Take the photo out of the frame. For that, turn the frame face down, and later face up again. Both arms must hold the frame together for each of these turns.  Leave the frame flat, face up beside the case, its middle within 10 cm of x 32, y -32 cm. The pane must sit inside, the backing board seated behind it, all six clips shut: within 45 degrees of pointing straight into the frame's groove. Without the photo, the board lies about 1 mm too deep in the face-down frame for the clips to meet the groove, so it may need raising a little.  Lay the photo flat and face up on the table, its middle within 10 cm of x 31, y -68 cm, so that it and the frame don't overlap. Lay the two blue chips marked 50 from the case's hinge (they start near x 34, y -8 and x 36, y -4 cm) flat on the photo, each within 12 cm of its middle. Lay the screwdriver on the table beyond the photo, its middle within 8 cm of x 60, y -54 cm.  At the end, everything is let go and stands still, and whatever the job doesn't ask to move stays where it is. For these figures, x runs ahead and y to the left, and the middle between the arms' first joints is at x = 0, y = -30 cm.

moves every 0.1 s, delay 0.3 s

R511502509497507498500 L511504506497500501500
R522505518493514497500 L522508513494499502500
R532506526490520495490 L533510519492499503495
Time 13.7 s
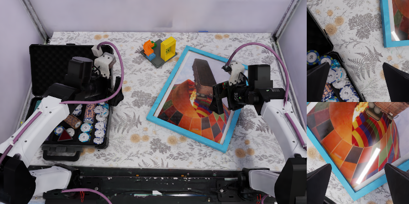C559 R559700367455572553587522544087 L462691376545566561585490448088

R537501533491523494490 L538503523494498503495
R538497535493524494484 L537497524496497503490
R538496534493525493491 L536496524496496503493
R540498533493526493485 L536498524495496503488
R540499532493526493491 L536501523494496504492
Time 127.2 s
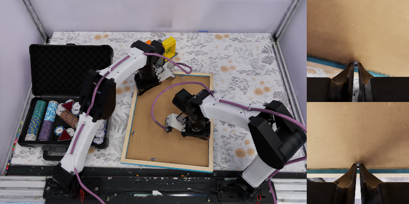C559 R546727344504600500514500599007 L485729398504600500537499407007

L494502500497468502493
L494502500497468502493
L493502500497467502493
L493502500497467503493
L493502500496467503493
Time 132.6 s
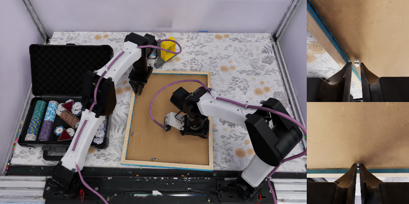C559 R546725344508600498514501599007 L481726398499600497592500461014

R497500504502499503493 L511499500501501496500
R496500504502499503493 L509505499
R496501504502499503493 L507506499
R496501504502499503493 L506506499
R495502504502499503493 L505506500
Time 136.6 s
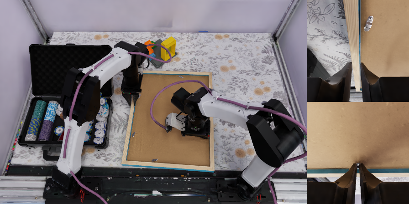C559 R546725344508600498514501599007 L476723382500600494599499486014

L496491503503497499500
L496491503503497499500
L496494502502498499500
L498498501
hold
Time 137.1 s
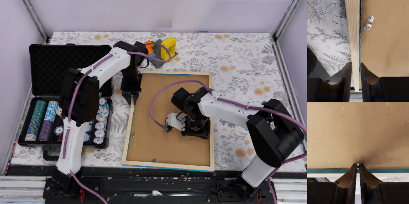C559 R546725344508600498514501599007 L476722383501600496599498489014

L501503499
L500503499
L500503499
L500503499
L501503499
L501503499
L500503499
L500503499
L500511499499502500485
L501518498499503499485
L500521499499503499492
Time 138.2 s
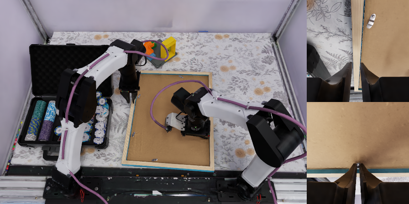C559 R546725344508600498514501599007 L475720383502600498599498490014

L501520500
L502519503
L503520502
L502517501
L502513501
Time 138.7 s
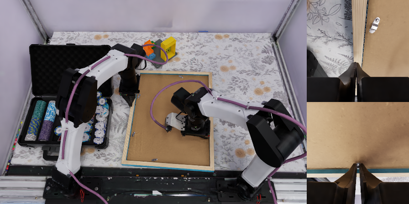C559 R546725344508600498514501599007 L475725382502600497599498490000

L501509501
R503503501500506501493 L501508501
R505505502500511501493 L502508501
R506506502501514502493 L502508501
R505506502501520502493 L501508501
R503506501501525501493 L500508501
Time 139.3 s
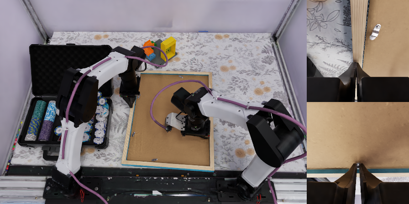C559 R547725344507600498515501599007 L475728382503600497599497489000

R503505500501529500493 L500508501
R502505500501532500493 L500508501
R502505500501533500493 L499508501
R502505500500533499493 L499508501
R502505500500533499493 L500508501
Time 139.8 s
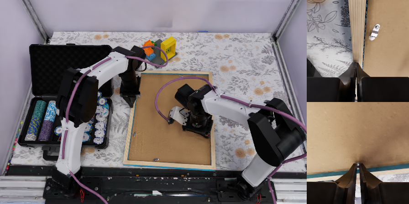C559 R548725345505600499538499593007 L475728382503600497599496488000

R502505499500534499493 L500508500
R502505499500534499493 L500508500
R503505499500534499493 L499508500
R503505499499534499493 L500508500
R503505499499534499493 L500508500
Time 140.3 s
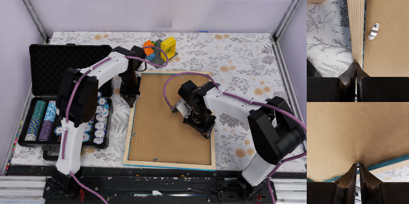C559 R548725346504600499566498575007 L475728382504600497599496488000

R503505499499534499493 L500508500
R503505499499534498493 L499508501
R503505499499534498493 L499508501
R503505498499533498493 L499507500
R503506498499525498493 L499507500
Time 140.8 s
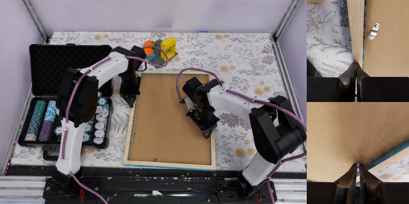C559 R549725346503600499588498547007 L476728382504600497599495487000

R503506497499517498493 L499507500
R502506497499510498493 L499507500
R502506497499507498493 L499507500
R503506497499505498493 L499507500
R503506497499505499493 L499507500
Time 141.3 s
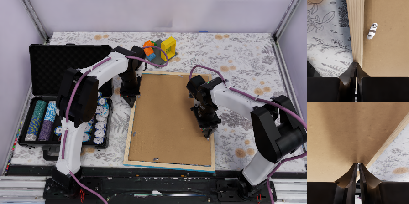C559 R549725346503600499597497525007 L476728382504600497599495487000

R503506497499504499493 L499508500
R503506497499503499493 L499507500
R503506497 L499507500
R502506497 L499507500
R502504497 L499508500
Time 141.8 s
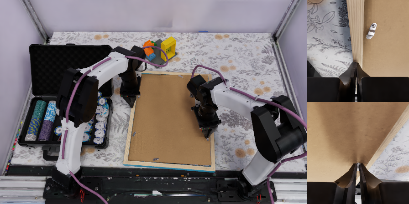C559 R549725346504600499598497520007 L476728382504600497599495487000

R502503497 L499507500
R502502497 L499507500
R502502497 L499508500
R502502497 L499507500
R502502498 L499508500
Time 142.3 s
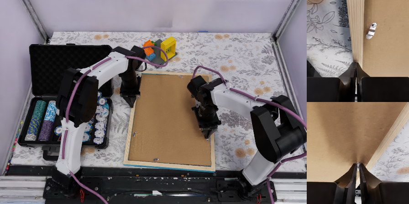C559 R549726346504600499598497519007 L476728382504600497599495487000

R502501498 L499507500
R502501498 L499507500
R502501498 L499507500
R502501498 L499508500
R502500498 L499507500
R502500498 L499507500
R501500498 L499508500
L499507500
R500492500499500496493 L499507500
R499484500499500493493 L499507500
R499475500499500489493 L499508500
R498469500500500487493 L499507500
R497464500500501486493 L498507501
R497463501501501486493 L499508500
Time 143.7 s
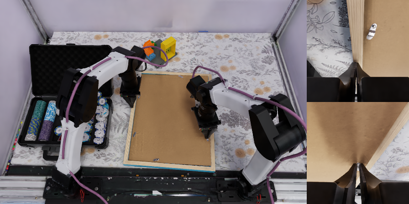C559 R549725346507600497598493519007 L476728382504600497599495487000

R503472501501502490493 L499507500
R508480500502502494493 L499507500
R513487499502502496493 L499507500
R516487499502502497493 L499507500
R511478499502501493493 L499507500
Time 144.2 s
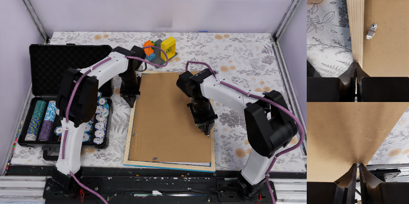C559 R548717346519598495596482521007 L476728382504600497599495487000

R505470498501501490493 L499507500
R497461498501500487493 L499507500
R490459500501500486493 L499507500
R485461500501500487493 L499508500
R485462499501501487493 L499507501
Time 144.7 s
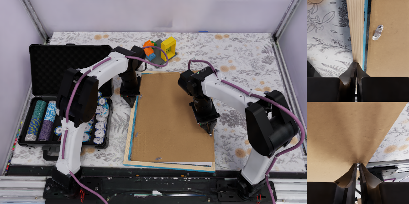C559 R550713347526596494595476520007 L476728382504600497599495487000

R498469497502502490493 L499507500
R510478497503503494493 L499507500
R520485498503502497493 L499507500
R526485496503502497493 L499507500
R515485497503501498493 L499507500
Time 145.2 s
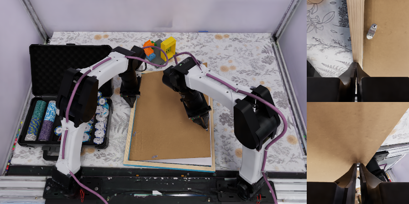C559 R545705347537592493591465522007 L476728382504600497599495487000

R500484498503500498493 L499507500
R494485499503498499493 L499508500
R494485500503499499493 L499507500
R503486500504499500493 L499507500
R512487500504500500493 L498507500
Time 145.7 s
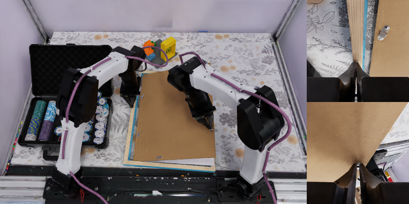C559 R549705347539592492591463520007 L476728382504600497599495487000

R519487500504500500493 L499508500
R525486498504499500493 L499507500
R514485499504499500493 L499507500
R498485501504498500493 L499507500
R492486502504498500493 L499507500
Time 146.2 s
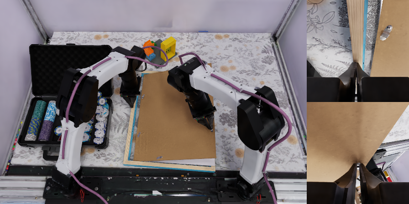C559 R551705346539592491591463520007 L476728382504600497599495487000

R492487502504498500493 L499507500
R501487502504499500493 L499508500
R510488502504500501493 L499507500
R518487501504500500493 L499507500
R524487500504499500493 L499507500
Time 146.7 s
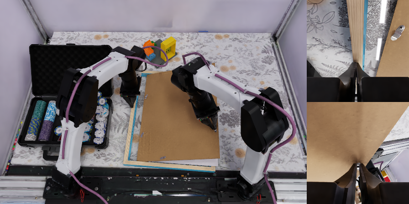C559 R552704346540591492590462521007 L476728382504600497599495487000

R513486499504499500493 L499507500
R498486500504498500493 L499507500
R492487501504498500493 L499507501
R492487501504498500493 L498507500
R501488502504499501493 L499508500
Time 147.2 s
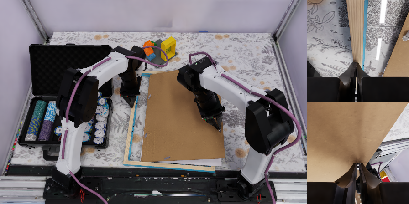C559 R557704346539591491591463519007 L476728382504600497599495487000

R510488503504500501493 L499507500
R517488502504500501493 L499507500
R523488501505499501493 L499507500
R509492500504499502493 L499507500
R491495501505498503493 L499507500
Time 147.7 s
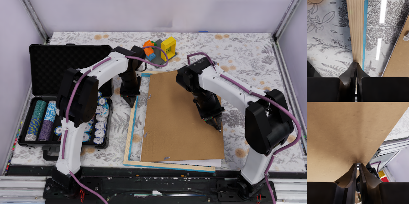C559 R557704345540591491590463520007 L476728382504600497599495487000

R475500503505498505493 L499507500
R465504505505498507493 L499507500
R458508507505500508493 L499507500
R454510509505502510493 L499507500
R465514509506502512493 L499507500
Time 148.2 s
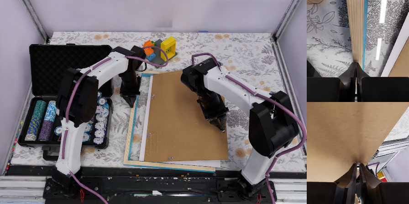C559 R559704345539592492590463521007 L476728382504600497599495487000

R477518508506503515493 L499507500
R487522507507503517493 L499507500
R491523505506502517493 L499507500
R493520507507501518493 L498507500
R492516508507500517493 L498508500
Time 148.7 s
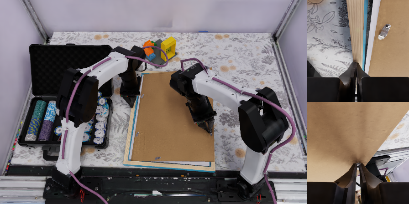C559 R549714345532594491593470522007 L476728382504600497599495487000

R491510508507500515493 L499508500
R490507508507500514493 L499508500
R490504508506500513493 L499507500
R490503508506500513493 L499507500
R490498508506500511493 L499507500
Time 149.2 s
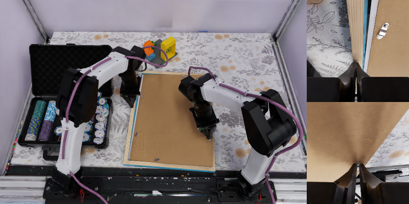C559 R551723344519598493596482520007 L476728382504600497599495487000

R490498508506500510493 L499507500
R491499507506500510493 L499507500
R491501507505500511493 L499507500
R491504507505500511493 L499508500
R491504507505500509493 L499507500
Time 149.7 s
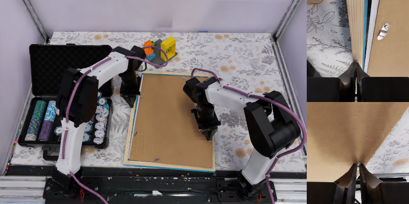C559 R551726344513599494597488519007 L476728382504600497599495487000

R491504507504499508493 L499507500
R491502507504499506493 L499507500
R491500507504499506493 L499507500
R491500507504500505493 L499507500
R491500507504500505493 L499507500
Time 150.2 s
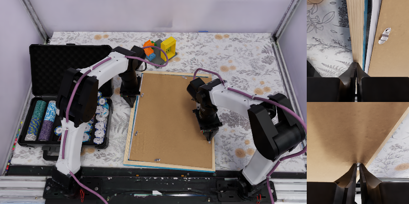C559 R551727344508600495598493519007 L476728382504600497599495487000

R492500507504500505493 L499507500
R492500507504500505493 L499507500
R492500507504500505493 L498507500
R492500507504500505493 L498507500
R492500507504500504493 L499507500
R492500507504500504493 L499507500
R492500507504500504493 L499507500
R492500507504500504493 L499507500
R492488507503500500493 L499507500
R492477507503500495493 L499507500
R491467508502500491493 L499507500
R489459508502501488493 L499507500
R489456506502501486493 L499507500
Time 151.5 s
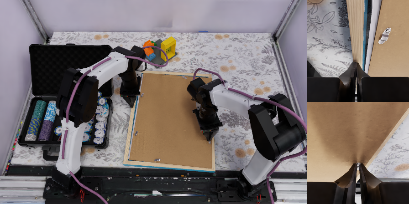C559 R551727344508600495598493519007 L476728382504600497599495487000

R492456502501502485493 L499507500
R492456500500503484493 L499507500
R491457500500503484493 L499507500
R489458500501503484493 L499507500
R488459500501503485493 L499507500
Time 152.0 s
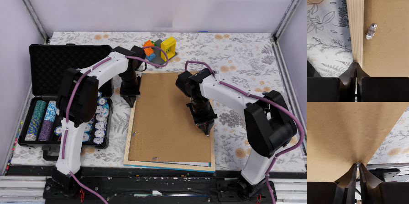C559 R547714347524597495595478522007 L476728382504600497599495487000

R497469500502503489493 L499507500
R507479499502503493493 L499507500
R516487498503503497493 L499507500
R522487498503502497493 L499507500
R512487499503502497493 L499507500
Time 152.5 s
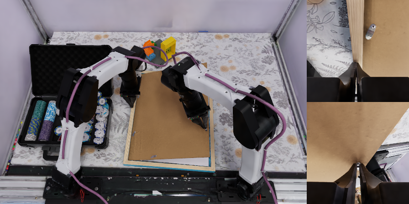C559 R544704347538592493591465522007 L476728382504600497599495487000

R501485499503501497493 L499507500
R497484498502499497493 L498507500
R498484498502499497493 L498507500
R507485498502500497493 L499507500
R516485498502500497493 L499507500
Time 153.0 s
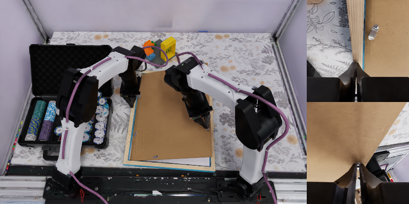C559 R546705347537593493591465520007 L476728382504600497599495487000

R523485497502500497493 L499507500
R529485496502499497493 L499507500
R518484497502499497493 L499507500
R503483498502498496493 L499507500
R497484499502498497493 L499507500
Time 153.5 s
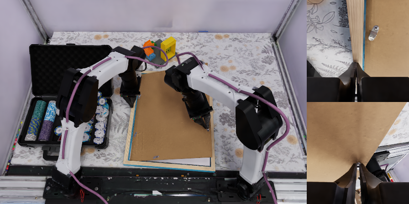C559 R547705347537593493592465519007 L476728382504600497599495487000

R498484499502498497493 L499507500
R507485499502499497493 L499507500
R516485499502500497493 L499507500
R524485498502499497493 L499507500
R530485497502499497493 L499507500
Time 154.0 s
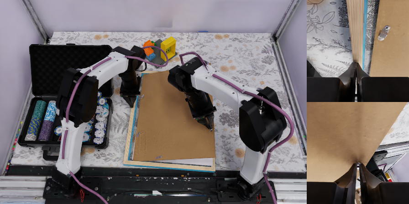C559 R549705347537593493591465520007 L476728382504600497599495487000

R518484496502499497493 L499507500
R503484498502498496493 L499507500
R496485498501497496493 L499507500
R497485499501498497493 L499507500
R507485499502499497493 L499507500
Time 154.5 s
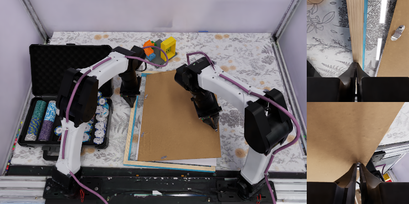C559 R554705347537593493592465518007 L476728382504600497599495487000

R517485499502500497493 L499507500
R524485498502500497493 L499507500
R530485497502499497493 L499507500
R518484496502499497493 L499507500
R502484497502498496493 L499507500
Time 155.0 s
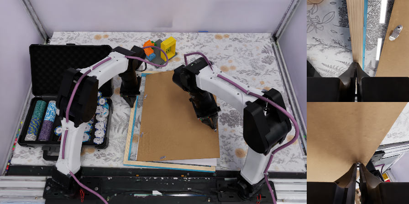C559 R553705347537593493592465519007 L476728382504600497599495487000

R496485498501498496493 L499507500
R497486499501498497493 L499507500
R507486499502499497493 L499507500
R516486499502500497493 L499507500
R524486498502500497493 L499507500
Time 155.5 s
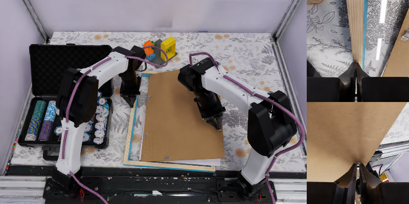C559 R556704346537593493591465520007 L476728382504600497599495487000

R530486497502499497493 L499507500
R514489497502499498493 L499507500
R495493498502498500493 L499507500
R477498500502497501493 L499507500
R467502502502498503493 L499507500
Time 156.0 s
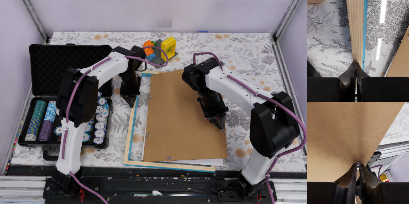C559 R561704346536593493592465518007 L476728382504600497599495487000

R460506504502500505493 L499507500
R456506507503502506493 L499507500
R468511507504503509493 L499507500
R481515506505503512493 L499507500
R492519504505503513493 L499507500
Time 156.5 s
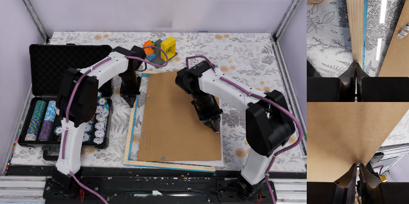C559 R552708345535593493592467523007 L476728382504600497599495487000

R498521502504502514493 L499507500
R499518504505501514493 L499507500
R498515504505500514493 L499507500
R497509504504499511493 L499507500
R496505505504499510493 L499507500
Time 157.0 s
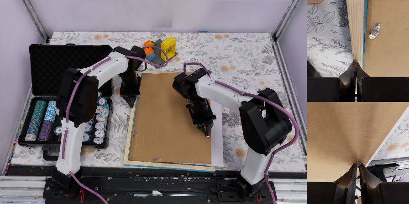C559 R549719345523597494596478519007 L476728382504600497599495487000

R496502505504499510493 L499507500
R496501504504499510493 L499507500
R496497504504499508493 L499507500
R496496504504499507493 L499507500
R496498503503499507493 L499507500
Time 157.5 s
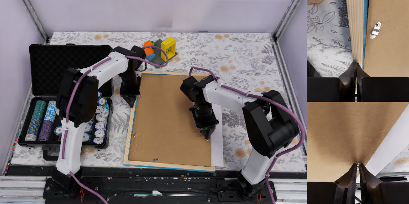C559 R550726345513599495598488518007 L476728382504600497599495487000

R497501502503500507493 L499507500
R497503502502500507493 L499507500
R497503502502500506493 L499507500
R497503502501499504493 L499507500
R496501502501499503493 L498507500
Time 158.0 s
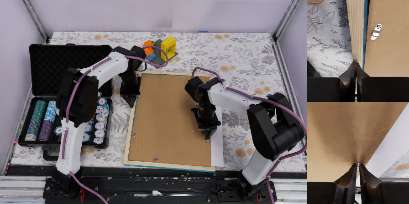C559 R550726345507600497598493518007 L476728382504600497599495487000

R497501502 L499507500
R497501502 L499507500
R497501502 L499507500
R497501502 L499507500
R497501502 L499507500
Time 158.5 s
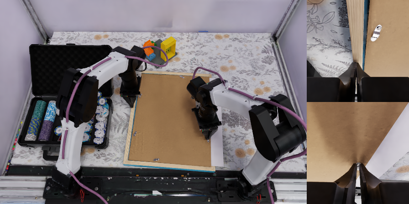C559 R550727346505600498598495519007 L476728382504600497599495487000

R497501502 L499507500
R497501502 L499507500
R497501502 L499507500
R497501502 L499507500
R497501502 L499507500
R497501502 L499507500
R496500502501500502514 L499507500
R496498502501500502510 L499507500
R496498502501500502509 L499507500
R494498502 L499507500
R494486502 L499507500
R494475502 L498507500
R494466502 L498507500
R494458503 L499507500
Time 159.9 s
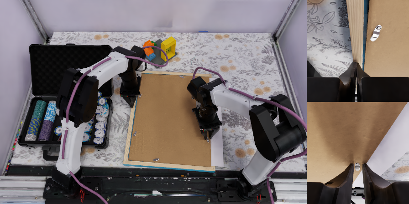C559 R550727346506600498598495519017 L476728382504600497599495487000

R496463502 L499507500
R498472499 L499507500
R504478501501506506500 L499507500
R509479506502510512500 L499507500
R513477512504514518500 L499507500
